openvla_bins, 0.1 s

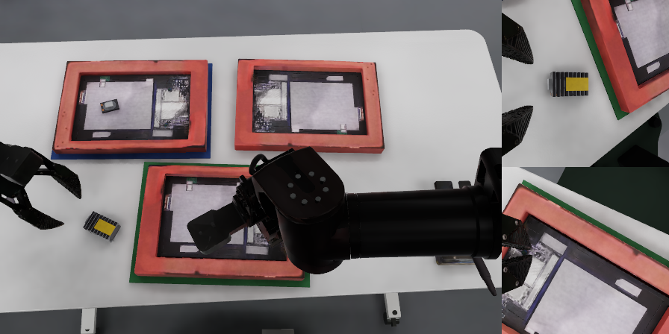R 29 119 824, -1 40 92, -50 -80 34, 8. L -340 80 848, 40 53 74, -43 83 -36, 53. Camera 859, 2 -39 -92

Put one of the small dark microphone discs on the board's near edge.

126 130 127 128 128 127 0 128 128 128 128 128 128 145
